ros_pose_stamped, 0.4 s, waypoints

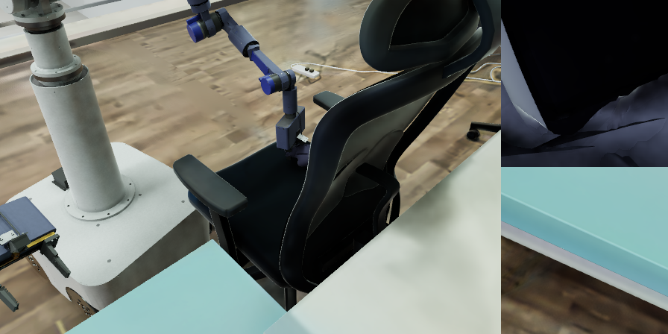R 428 -425 813, 92 -1 -40, 11 -95 28, 82. L 371 453 508, 11 2 -99, 16 -99 0, 43. Camera 906 -510 1353, -46 62 -64, 80 60 0
right_pose: {position: {x: 0.4283, y: -0.4247, z: 0.8130}, orientation: {x: 0.826, y: 0.126, z: 0.542, w: 0.089}}
right_gripper: {position: 0.0820}
left_pose: {position: {x: 0.3707, y: 0.4528, z: 0.5082}, orientation: {x: -0.995, y: -0.078, z: -0.055, w: 0.004}}
left_gripper: {position: 0.0433}

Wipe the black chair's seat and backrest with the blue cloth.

right_pose: {position: {x: 0.4274, y: -0.4238, z: 0.8114}, orientation: {x: 0.826, y: 0.126, z: 0.542, w: 0.088}}
left_pose: {position: {x: 0.3824, y: 0.4514, z: 0.5082}, orientation: {x: -0.995, y: -0.078, z: -0.055, w: 0.004}}
left_gripper: {position: 0.0297}
